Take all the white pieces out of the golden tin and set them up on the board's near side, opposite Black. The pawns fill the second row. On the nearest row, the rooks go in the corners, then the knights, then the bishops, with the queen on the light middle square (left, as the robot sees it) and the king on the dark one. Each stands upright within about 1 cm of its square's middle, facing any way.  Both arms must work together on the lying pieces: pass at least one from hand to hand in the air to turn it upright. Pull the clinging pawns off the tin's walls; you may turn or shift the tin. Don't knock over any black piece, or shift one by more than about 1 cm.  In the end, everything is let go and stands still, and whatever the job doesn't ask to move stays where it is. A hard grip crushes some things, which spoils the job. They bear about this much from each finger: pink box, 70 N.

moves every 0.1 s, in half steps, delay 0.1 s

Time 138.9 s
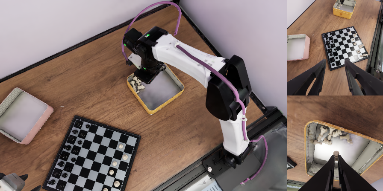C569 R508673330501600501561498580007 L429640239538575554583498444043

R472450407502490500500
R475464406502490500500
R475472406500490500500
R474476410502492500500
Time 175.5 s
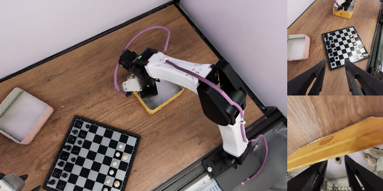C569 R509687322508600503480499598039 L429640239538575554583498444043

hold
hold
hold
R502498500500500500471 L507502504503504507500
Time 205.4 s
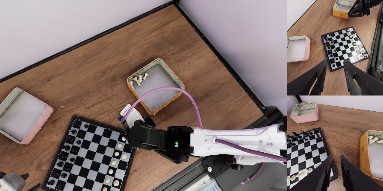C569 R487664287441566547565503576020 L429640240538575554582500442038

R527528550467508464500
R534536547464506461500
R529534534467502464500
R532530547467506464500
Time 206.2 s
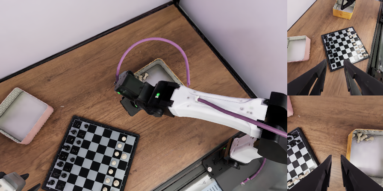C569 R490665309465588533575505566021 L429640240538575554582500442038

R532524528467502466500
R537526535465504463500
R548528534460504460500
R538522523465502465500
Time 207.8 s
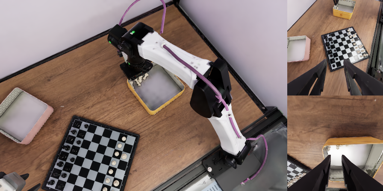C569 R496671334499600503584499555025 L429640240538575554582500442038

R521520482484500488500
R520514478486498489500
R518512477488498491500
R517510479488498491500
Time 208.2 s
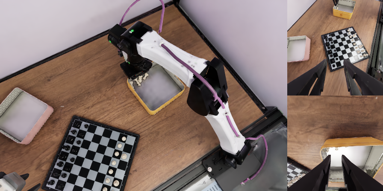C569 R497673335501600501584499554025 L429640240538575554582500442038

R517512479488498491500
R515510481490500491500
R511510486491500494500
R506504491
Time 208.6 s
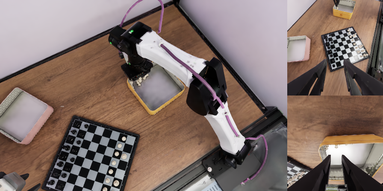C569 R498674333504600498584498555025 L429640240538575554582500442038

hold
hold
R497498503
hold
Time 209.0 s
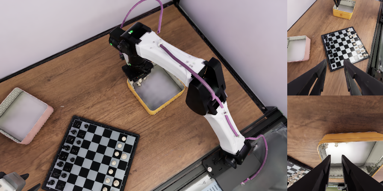C569 R499674332505600495583498555025 L429640240538575554582500442038

hold
hold
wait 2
R504518493
R506532485500502500500
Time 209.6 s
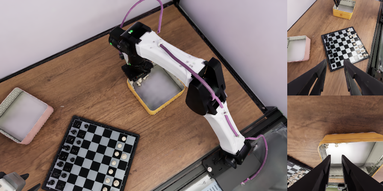C569 R499674332504600496583499555025 L429640240538575554582500442038

R506546483
R498534489505504503500
R487508501510504511500
R484496507512504511500
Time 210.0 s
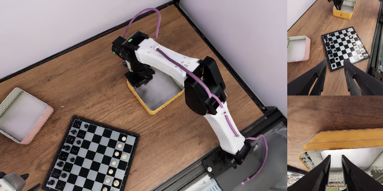C569 R502684329510599491583497555025 L429640240538575554582500442038

R484492507510504511500
R485488505510504511500
R489490504508504508500
R492492500506504508500
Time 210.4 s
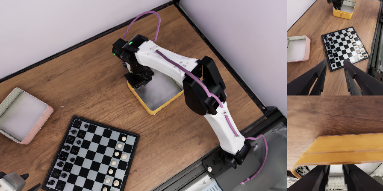C569 R501687330508599493584497555025 L429640240538575554582500442038

R492490500506504508500
R494492501506504508500
R496496501507504506500
R496496499505504505500
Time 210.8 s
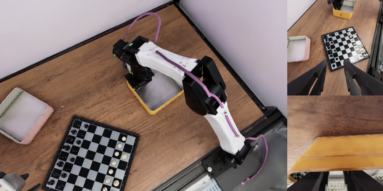C569 R501688330507600493584498555025 L429640240538575554582500442038

R494494499505502505500
R494494499505502503500
R495494497505502503500
R494494499503502503500
R496494499505504503500
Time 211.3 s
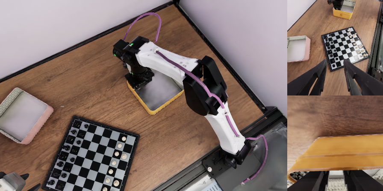C569 R501688330507600494584498555025 L429640240538575554582500442038

R496494499503504503500
R498496501
R498494501
R498496501
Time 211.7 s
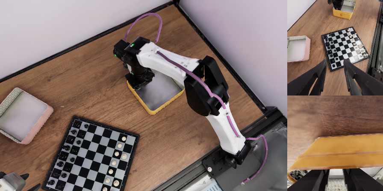C569 R501688330506600495584498554025 L429640240538575554582500442038

R498496501
R498496501
R498496501
R498496501
R498496501
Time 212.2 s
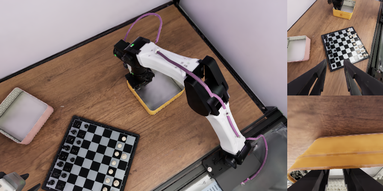C569 R501688330506600495585498553025 L429640240538575554582500442038

R498496500
R500496498
R500496498
R500496498
R501496496
R500496498
R500496498
R500496500
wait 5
R500500500500498500482
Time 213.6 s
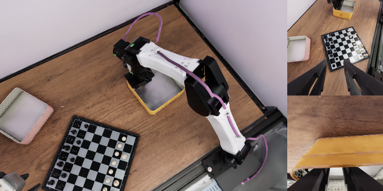C569 R501688330505600496585498553025 L429640240538575554582500442038

R500500500500500500482
R500500500500500500489
hold
hold
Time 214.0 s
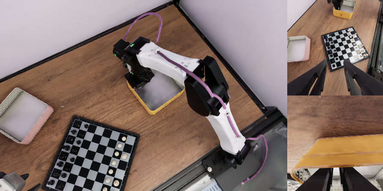C569 R501687330505600496585498553011 L429640240538575554582500442038

hold
R504492493500500500505
R510486484
R509468486
R507456489
R515458489
R526462484
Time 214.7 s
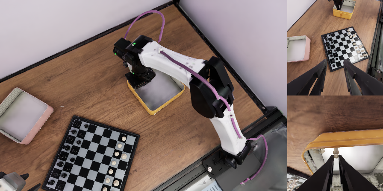C569 R501683329504600496585499553011 L429640240538575554582500442038

R543476473499498498500
R558492464
R562514465
R551528475
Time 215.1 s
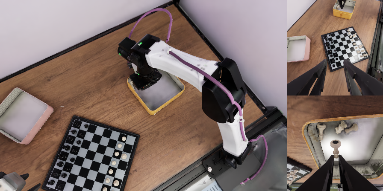C569 R507677323505600496584498554011 L429640240538575554582500442038

R529538490
R514544503
R503546513
R501548515
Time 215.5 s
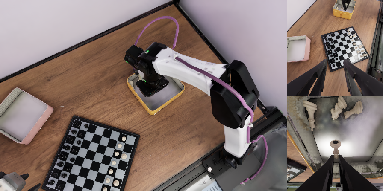C569 R512681319505600495584498555011 L429640240538575554582500442038

R503540513500500500516
R506532512498500500516
R508528510499500498512
R511528507
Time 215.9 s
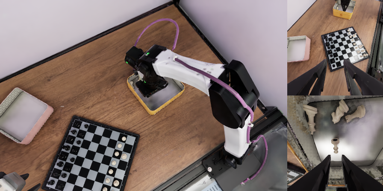C569 R511683320503600497584499555026 L429640240538575554582500442038

R511528505
R512528503495500495500
R510508502
R508488502
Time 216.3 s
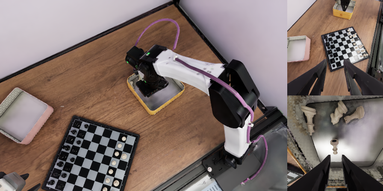C569 R512683321503600497584499555026 L429640240538575554582500442038

R494472515502500500506
R480458532509498506506
R474464539511500507511
R479476536509500504507
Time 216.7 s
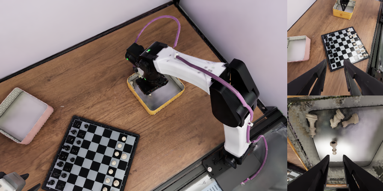C569 R510681323501600499584500555032 L429640240538575554582500442038

R486488525508500502505
R491500521
R492502519504500501500
R487500522
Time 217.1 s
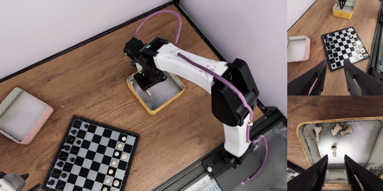C569 R508678327499600503584499555038 L429640240538575554582500442038

R486498523505500503500
R485498521506500501500
R488500518
R490500516
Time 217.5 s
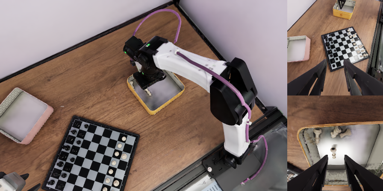C569 R508678328499600504584499555038 L429640240538575554582500442038

R491500512
R491500510
R491498510
R491500510
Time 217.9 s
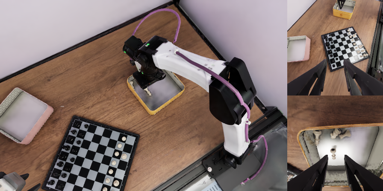C569 R507678329499600504584499555038 L429640240538575554582500442038

R494500507
hold
hold
hold
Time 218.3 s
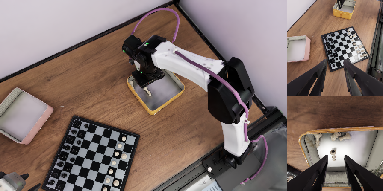C569 R507678330499600505584498555038 L429640240538575554582500442038

hold
R494510490501492502493
R490520483501486502493
R490522481500486500495
R497526479498490500500
R496526481498492500500
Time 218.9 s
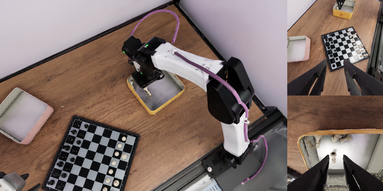C569 R506680331497600506582499557032 L429640240538575554582500442038

R498526481497494497500
R500526482497494497500
R500526482497496497500
R502530482
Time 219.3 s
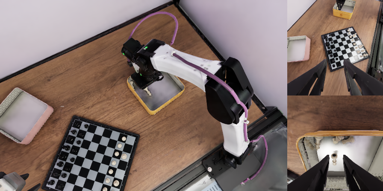C569 R505682330497600507581499559032 L429640240538575554582500442038

R504532482497496497500
R506534483497496497500
R506534485497496497500
R506528485
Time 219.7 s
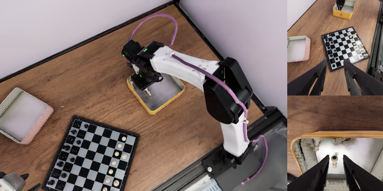C569 R505684330496600507581499559032 L429640240538575554582500442038

R506522485
R506518485
R508514483495498497500
R508514483495498497500
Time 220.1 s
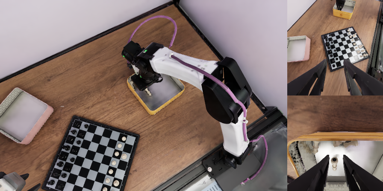C569 R505685331496600508580499559032 L429640240538575554582500442038

R508516483495498497500
R506514485
R503508488
R499504494
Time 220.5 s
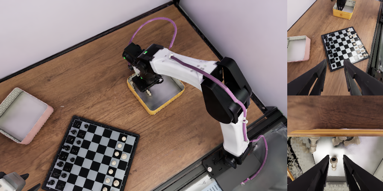C569 R506687329498600506580498560032 L429640240538575554582500442038

R497500495
hold
hold
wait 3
R500498500500500500480 L509500504504500501500
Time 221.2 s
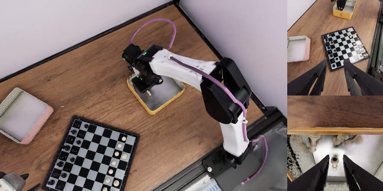C569 R506687329498600506580498560032 L429640240538575554582500442038

R500500500500500500480 L521502507508498502500
R500480498500500500487 L540504515513494505500
R502460499500500500494 L559504522519492507500
R502432499500500500494 L566500532524490510500
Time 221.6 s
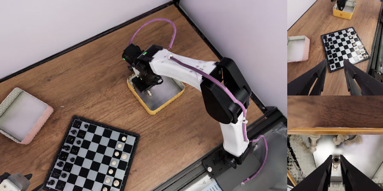C569 R506687329498600506580498560018 L433641240537574556582501443038

R498402501502500500494 L561498537526486510500
R495398503503500503504 L541500536522486509500
R492394482494506507500 L534500541521482509500
R494396457486512509500 L533502543522480509500
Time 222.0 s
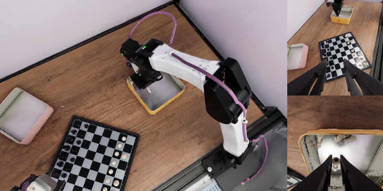C569 R505680329498600505580498560018 L445641243534569564583511445038

R492404453483514510500 L530504540521482509500
R484412437476522515500 L536498541524480510500
R477422421471528518500 L536492547528476511500
R472430407463534518500 L550496551532476512496
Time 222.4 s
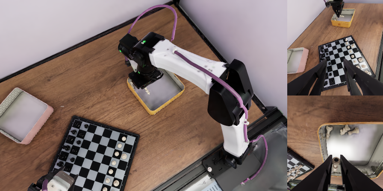C569 R503672323496600496582506557018 L453643246529566570584518448038

R467432402460536521500 L553492554534472512500
R466434400458538523500 L546486558538468511495
R466434400458540523500 L543480561540464512500
R469438396456540522500 L541478561543462510500
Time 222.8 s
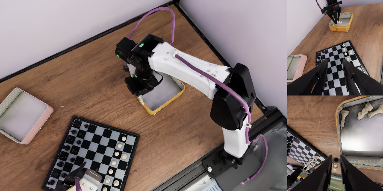C569 R498668311486597480588521543018 L467646249525560576583528451034

R466440398454540522500 L543474561543462508500
R462442401454538522500 L543474561546462507500
R458440408457538525500 L542470559546462505500
R464446434468530521500 L522464546541466501500
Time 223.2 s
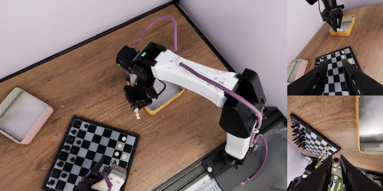C569 R495664296476590463592533522018 L479649255516553583582539459033

R467448441471528520500 L515458541540468497500
R468448451475526521500 L510454535538472495500
R472454452473524518500 L517464531534476496500
R474454455477520517500 L517472524530480497500
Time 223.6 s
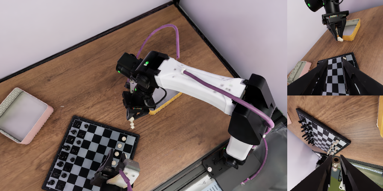C569 R492661287467583455591540507018 L485649260507544590584547471033

R473454465482518516500 L512470519526482496500
R476456470484516515500 L508468516524484493500
R481458475485514513500 L507470514522486493500
R483460477487512513500 L507472514522486493500
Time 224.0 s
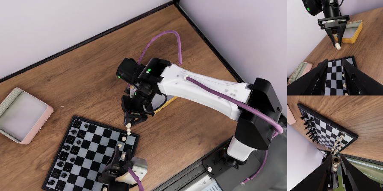C569 R489660282461578451590543497018 L488649262503539592583550476033

R485460478487510513500 L507472512520488494500
R487462476489510514500 L508472510520488494500
R489462479489508512500 L506472510518490494500
R490462483493508513500 L502470509516490493500
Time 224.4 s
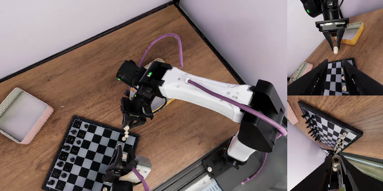C569 R488659279458575450589545492018 L490649263501536593583551480033

R490462489493506511500 L498470508516492493500
R494466492496504509500 L497470505514492493500
R495466495496502509500 L499470506514492493500
R495468495496502509500 L499474506514492493500
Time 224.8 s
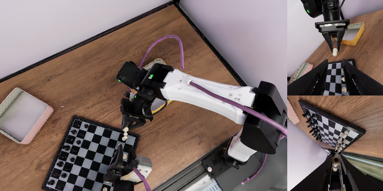C569 R487658279456574449588545489018 L490649263500534594584552481033

R495468495498502510500 L499476504512494493500
R495470495498502508500 L499482504508496494500
R497478497499502506500 L498490501
R499490498
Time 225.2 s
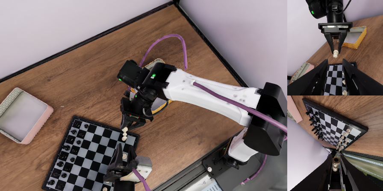C569 R487655278453572449587548488018 L490646264498529596585550486033

hold
R498504501
R500504502
R500504502
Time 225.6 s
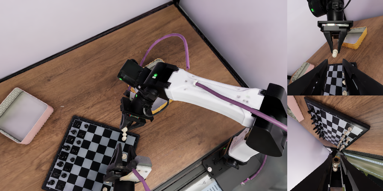C569 R487654278452571449586549487018 L490646264498529596586550487033

R500504502
R500504502
R500504502
R500504502
R500504502 L502504500
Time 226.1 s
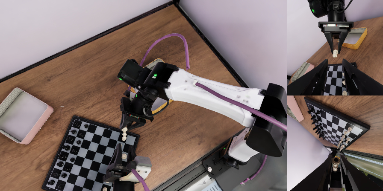C569 R487654278452571449586549487018 L490645264498529596586549487033

R500504502 L500504500
R500504502 L502504500
R500504502 L502504500
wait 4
L501504515
L500508527
L500506527
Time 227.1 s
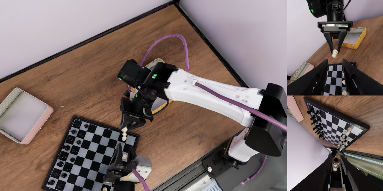C569 R487654278452571448587549487018 L490647264498530595585550486033

L501496531
L505484532509500498500
L504482534509500498500
L504482528509500498500
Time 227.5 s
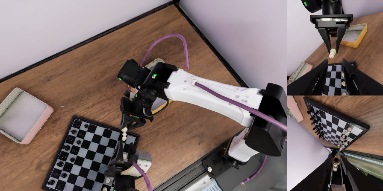C569 R487654278453571448587548487018 L490650267498533595585550485033

L502482525509500498500
L502482525509500498500
L501484529509500498500
L501486529506500499500
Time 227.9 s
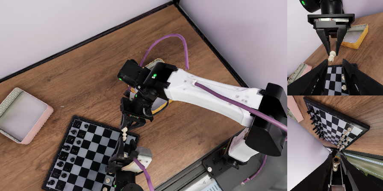C569 R487654278453571448587548487018 L490650269498532595585550485033

L502484527507502497500
L503480521509502498500
L503480515509502498500
L504480511508500500500
